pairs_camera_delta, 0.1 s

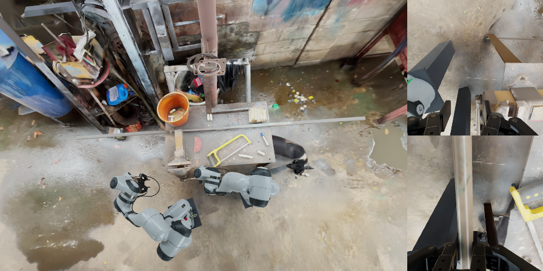R 118 336 1757, 45 21 87, -9 -95 29, 18. L -412 360 1580, 35 22 91, -7 -96 26, 49. Camera 1889, -6 -28 -96

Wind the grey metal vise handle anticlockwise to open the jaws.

R: position x=-23 y=-16 z=-50 rotation rx=-0.3 ry=-2.0 rz=+0.2 grip=-17 | L: position x=-8 y=-5 z=-24 rotation rx=-1.9 ry=-1.9 rz=-1.4 grip=+1
